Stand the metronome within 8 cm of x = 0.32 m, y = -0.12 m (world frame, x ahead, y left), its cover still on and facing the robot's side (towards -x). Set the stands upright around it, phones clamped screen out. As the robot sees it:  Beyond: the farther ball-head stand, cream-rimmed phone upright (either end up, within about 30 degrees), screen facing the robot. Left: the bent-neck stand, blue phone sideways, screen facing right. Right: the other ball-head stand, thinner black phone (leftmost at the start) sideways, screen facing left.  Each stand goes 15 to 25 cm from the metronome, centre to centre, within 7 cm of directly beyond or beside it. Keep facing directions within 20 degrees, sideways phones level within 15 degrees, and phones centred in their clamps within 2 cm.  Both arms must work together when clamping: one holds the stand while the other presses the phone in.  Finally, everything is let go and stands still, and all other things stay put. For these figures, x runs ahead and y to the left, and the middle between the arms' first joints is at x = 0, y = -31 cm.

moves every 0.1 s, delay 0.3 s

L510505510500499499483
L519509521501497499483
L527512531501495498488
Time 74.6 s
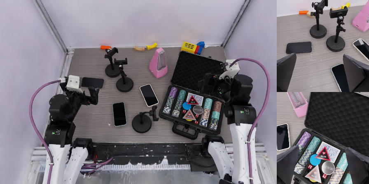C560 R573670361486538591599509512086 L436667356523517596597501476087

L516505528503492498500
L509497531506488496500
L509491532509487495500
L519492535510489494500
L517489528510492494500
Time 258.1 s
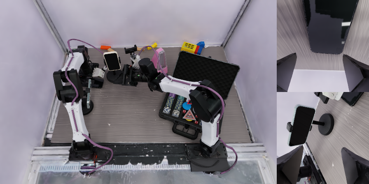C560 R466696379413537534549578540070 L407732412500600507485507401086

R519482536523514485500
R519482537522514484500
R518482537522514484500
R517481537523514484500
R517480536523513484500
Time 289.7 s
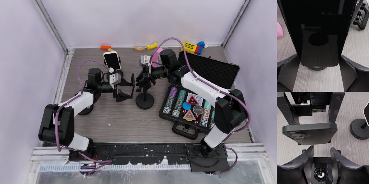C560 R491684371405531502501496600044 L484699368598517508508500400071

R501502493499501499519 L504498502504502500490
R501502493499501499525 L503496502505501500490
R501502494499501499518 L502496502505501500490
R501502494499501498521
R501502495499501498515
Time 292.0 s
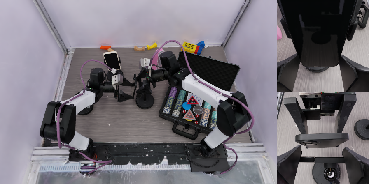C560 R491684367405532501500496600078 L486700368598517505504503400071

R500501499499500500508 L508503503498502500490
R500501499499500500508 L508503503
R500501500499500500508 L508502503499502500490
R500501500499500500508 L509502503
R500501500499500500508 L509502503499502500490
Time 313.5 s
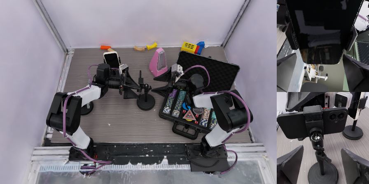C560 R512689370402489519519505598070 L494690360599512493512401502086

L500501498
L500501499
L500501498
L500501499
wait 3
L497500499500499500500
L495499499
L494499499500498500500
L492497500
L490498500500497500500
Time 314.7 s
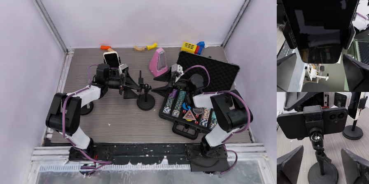C560 R512689370402489519519505598070 L493690359599511493512401501086

L490498502500496500500
L491499503499497500500
L493500504
L495500504
L495500504
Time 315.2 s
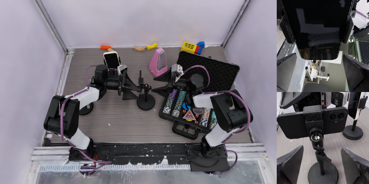C560 R512689370402489519519505598070 L492689358599511495511401499086

L495500504
L496500504
L498500502
hold
hold
hold
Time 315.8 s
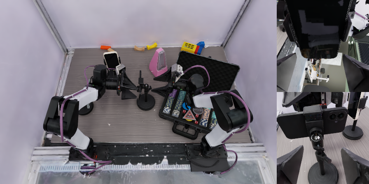C560 R512689370402489519519505598070 L491689359599511496511401500086

R512494506498504496517 L494499500500498500500
R525488512495509493517 L488498501500495500500
R530483514495510492512 L486498501501495500500
R529477526497514490500 L477497501502491499500
R523481537496516487500 L470496501502489499500
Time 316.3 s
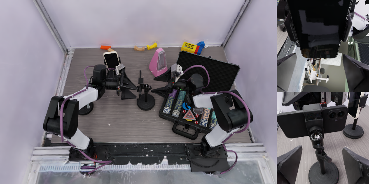C560 R513690371402491520519508598080 L490689359599511497511401501086

R515490532496513489500 L475498500501490499500
R515496536494515488500 L486496501502494499500
R516497538494517487500 L499497499
R514491534497514489500
R514490540498516488500 L502501499
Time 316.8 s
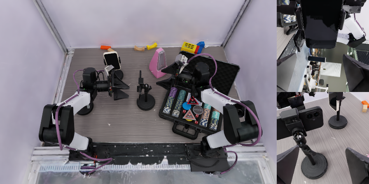C560 R520685380406504535535510593086 L480688360599511510511401501086

R515497542496517487500 L502501499
R512498536496514489500 L502501499
R513495539497516488500
R513493541497516488500
R510490535498514490500
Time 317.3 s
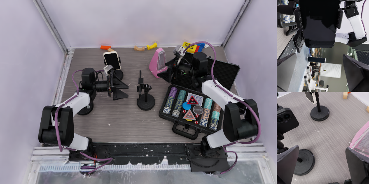C560 R525684394418522553556510582086 L480688360599510511510401500086

R510489539498515489500
R511492539497516487500
R509489534499513490500
R509490535499513489500
R510493531498513490500
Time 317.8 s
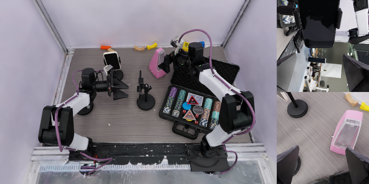C560 R528685407433537564571507570086 L480688360599510511510401500086

R509489534499513490500
R506489525500510493500
R504493517500507495500
R502495514501504496500
R499494515502503498500
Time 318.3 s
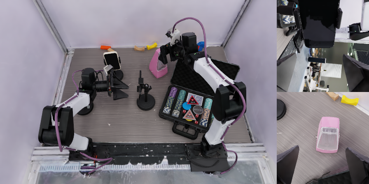C560 R530686418447547570580501560086 L480688360599510511510401500086

R497493515503502499500
R497491514503501499500
R496488513504501500500
R496486514504501500500
R496487513504501500500
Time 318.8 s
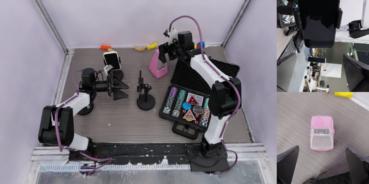C560 R531691422455554571584499555086 L480688360599510511510401500086

R495485512504500500500
R496484510505500501500
R497482508505500502500
R497481508506499502500
R497481508505499502500
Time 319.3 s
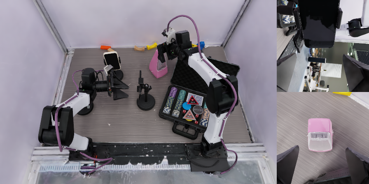C560 R530693424457557570584498553086 L480688360599510511510401500086

R497481508505499502500
R497482507505499502500
R498489504504499501500
R499496502
R499496501
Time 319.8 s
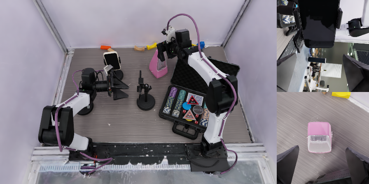C560 R530690425457555572585497553086 L480688360599510511510401500086

R499497501
R499497501
R499498500
hold
hold
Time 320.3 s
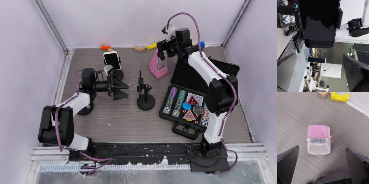C560 R530689426457554573584496553086 L480688360599510511510401500086

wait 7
R494508503498500501500
R488516508496499501500
R485522511496499501500
R482527515495499500500
R484525515496499500500
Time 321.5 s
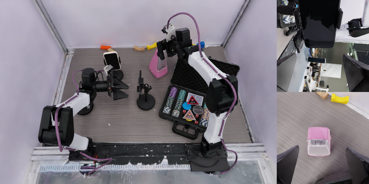C560 R529688426456553573584496554086 L480688360599510511510401500086

R486517516497500501500
R489513516
R490513516498500501500
R491510512
R493507509
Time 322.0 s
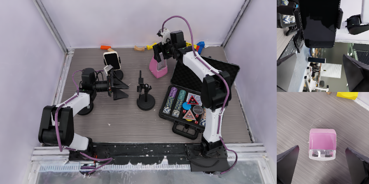C560 R525698430455557569583498556086 L480688360599510511510401500086

R494502505
R495499504
R495499504499501502460
R494499504499501502460
R495500503499501501460
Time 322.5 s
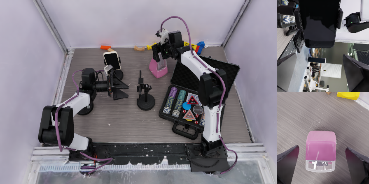C560 R524701432455558568583498556086 L480688360599510511510401500086

R497502502499501501460
R499502500499501501460
R499502500499501501460
R499497500
R500492500
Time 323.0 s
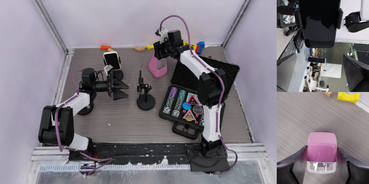C560 R523701433455557568583498556052 L480688360599510511510401500086

R499472499
R499453499
R500454498
R500458500504499501490
R501466502507499501490
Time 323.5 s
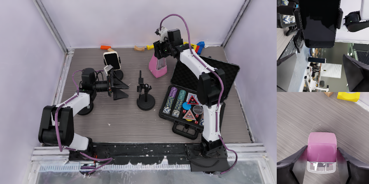C560 R523700433456561566583501555052 L480688360599510511510401500086

R502471503508499501490
R501469506509499502490
R500466508511499502490
R499466509511499502490
R500467509511499502490
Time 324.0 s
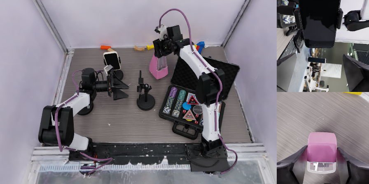C560 R523697431457565562584503555052 L480688360599510511510401500086

R500470508510499502490
R500475505508499502490
R501480502506500501490
R500483499504500501490
R500488499
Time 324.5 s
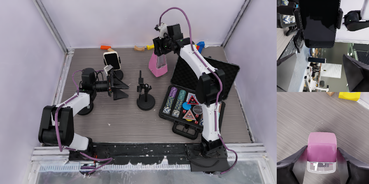C560 R522694433456561565583501555052 L480688360599510511510401500086

R501496500
R501503500
R500508500
R500508500
R500508500
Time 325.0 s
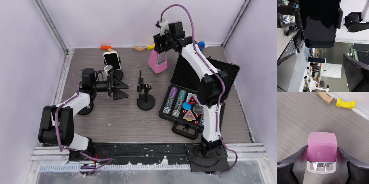C560 R522687433455557568583499556052 L480688360599510511510401500086

R501508500
R500508500
R500508500
R500508500
R500508500
R500508500 L488494507503495506500
R500508500 L477489515507490511500
R501507500 L468482523510485516500
R501507500 L462474529515482518500
R501507500 L462477527515482519500
R500507500 L463483525513482520500
R490498493498499501490 L466487522511483518500
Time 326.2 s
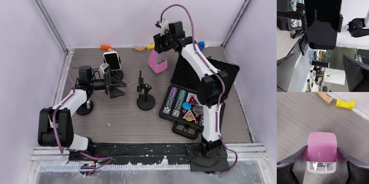C560 R522687433455557569583499556052 L475686364596518520519402498086

R479489486498498502490 L469487520511484517500
R471480480498497503490 L471485519511486515500
R472478482499497503490 L477484515510489511500
R468477479500498503490 L476482516510489511500
R469481477500499502490 L475482515511489511500
